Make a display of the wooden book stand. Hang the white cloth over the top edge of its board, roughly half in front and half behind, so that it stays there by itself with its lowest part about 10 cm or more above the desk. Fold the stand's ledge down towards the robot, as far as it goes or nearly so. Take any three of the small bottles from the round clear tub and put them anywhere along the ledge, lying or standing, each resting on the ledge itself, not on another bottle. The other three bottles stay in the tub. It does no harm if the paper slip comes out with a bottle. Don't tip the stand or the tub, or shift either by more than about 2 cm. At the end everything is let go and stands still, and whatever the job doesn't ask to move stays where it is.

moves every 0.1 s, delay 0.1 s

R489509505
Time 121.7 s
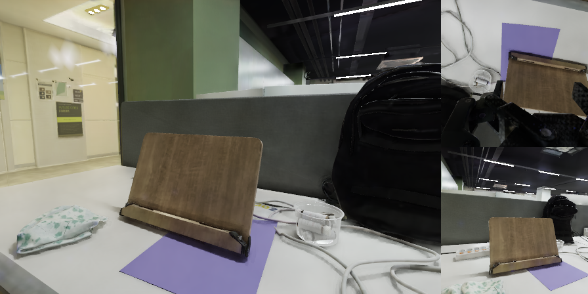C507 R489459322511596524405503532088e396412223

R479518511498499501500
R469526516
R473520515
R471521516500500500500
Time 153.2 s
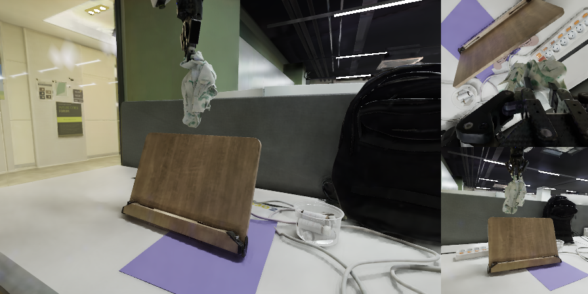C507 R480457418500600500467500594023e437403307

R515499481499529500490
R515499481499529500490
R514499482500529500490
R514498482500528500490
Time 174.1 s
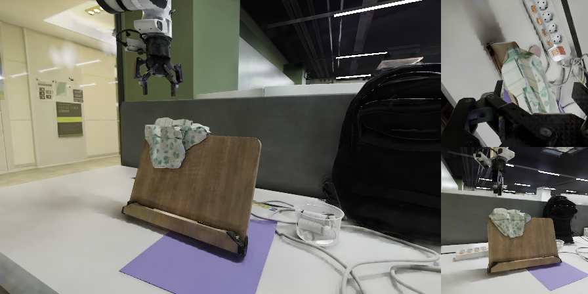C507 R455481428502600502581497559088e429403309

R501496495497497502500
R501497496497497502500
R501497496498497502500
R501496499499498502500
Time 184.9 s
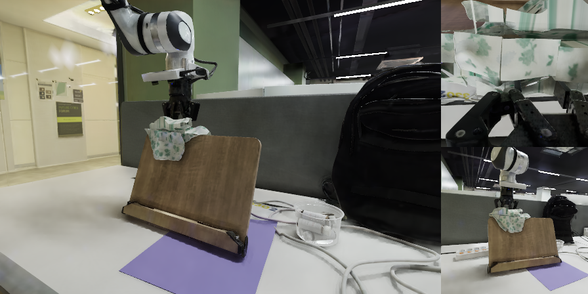C507 R471511428500600501415499552047e438409317

R499499497
R499499497
R499499498
R500498498
R500498498
R500500499
R501502500
R501504501
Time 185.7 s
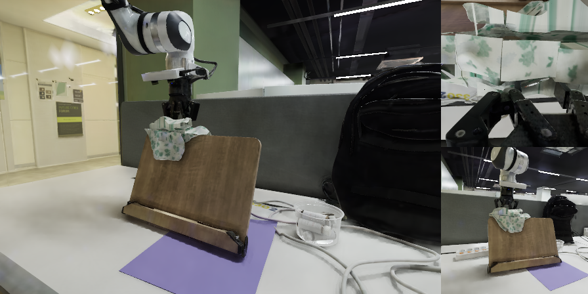C507 R470511428499600500415499552047e438409317

R501506502
R501506502
R501506502
R502499504
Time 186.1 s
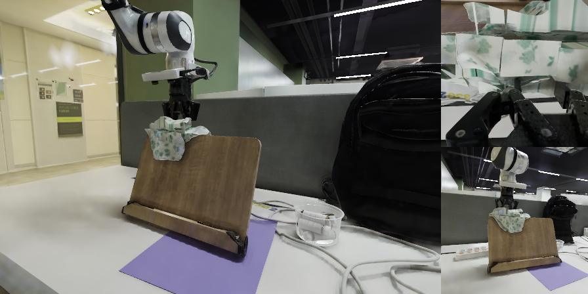C507 R471511428499600500415500552047e438409317

R503492506
R505482507
R505475508
R505466504
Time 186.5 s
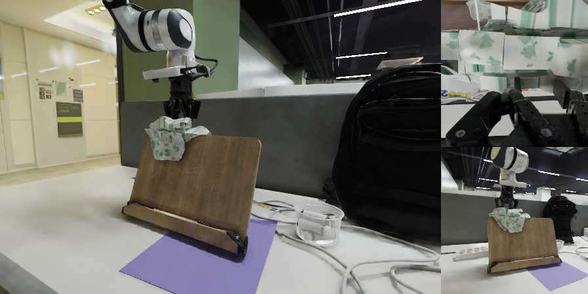C507 R472508429500600500415500552047e438409317

R505460500
R504455496
R503451493
R501464494
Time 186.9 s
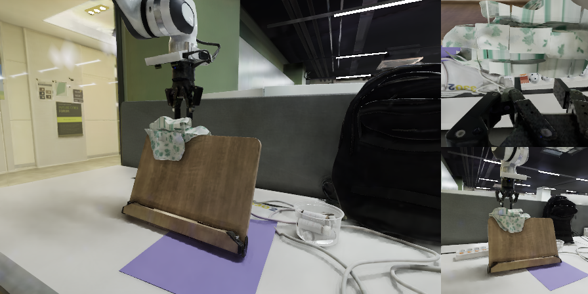C507 R473498429500600500415500553047e438408316

R500479496
R499493498
hold
hold
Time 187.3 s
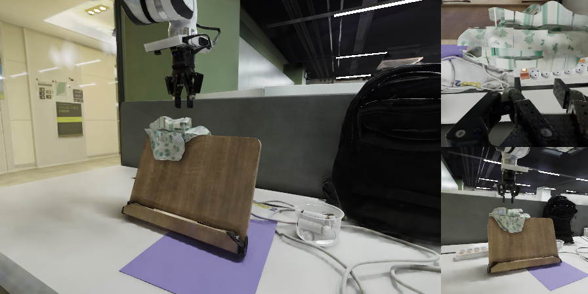C507 R474490427501600500415501553047e437406314

hold
hold
hold
hold
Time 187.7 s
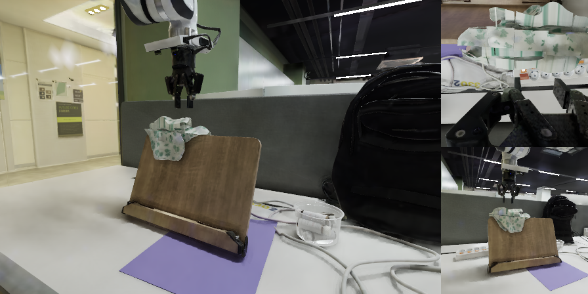C507 R473490427500600500415500552047e437407314

hold
hold
hold
hold
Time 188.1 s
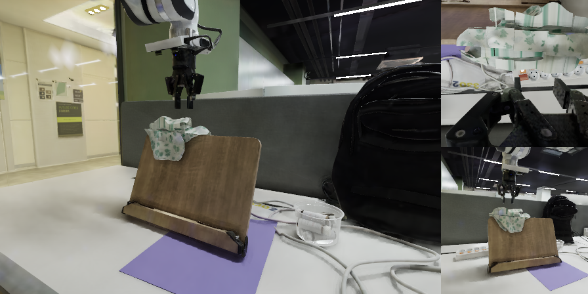C507 R474491427499600500415499552047e437406313

R501499485
R503499470
R504498456
R503495459
R502493455
R501493452
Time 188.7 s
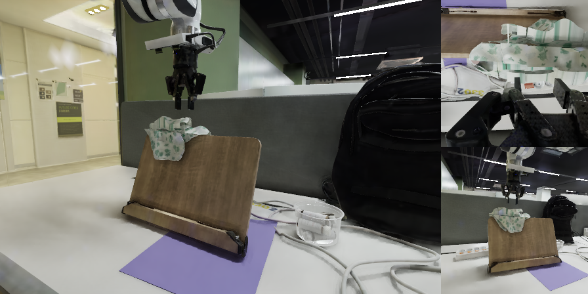C507 R475491418498600498415499552047e435402307

R501495447
R501496455
R502496453
R502497452
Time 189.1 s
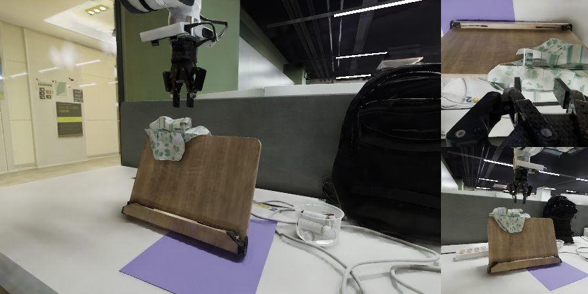C507 R476490407498600498415499552047e432398299

R502497448
R502497457502500498500
R502503457503500498500
R502510458503500498500
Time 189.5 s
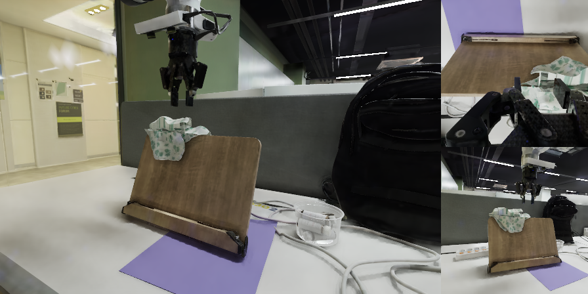C507 R478491394498600498415500552047e429395290

R503517455503500498500
R502514464503500498500
R502521472503500498460
R502528480503500498460
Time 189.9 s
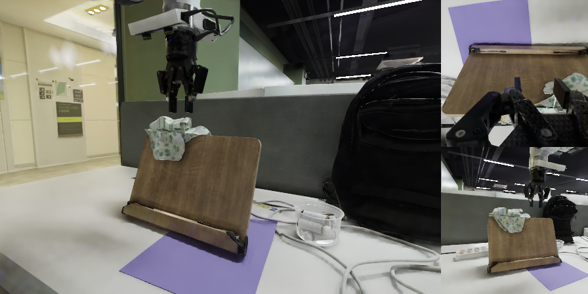C507 R479496383499600498415500552046e426393284

R503537483503500499460
R503531487502500499466
R504534492502500499475
R505537498502500499486
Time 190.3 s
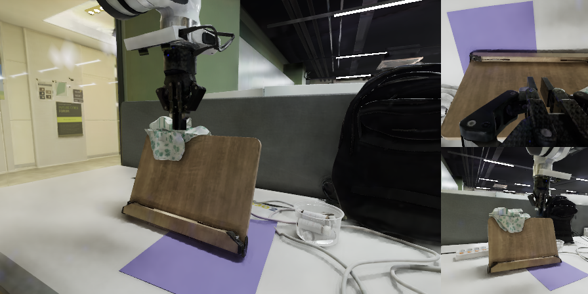C507 R479506378499600498415500552009e426393283

R505543501502499499495
R505536502
R505539503
R506540503
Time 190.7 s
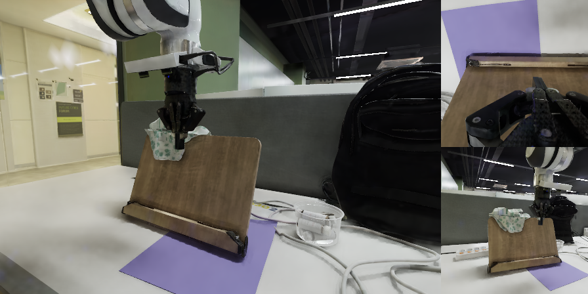C507 R480519377499600498415500552000e429395288

R507544503
R506536503
R506538503
R506539504
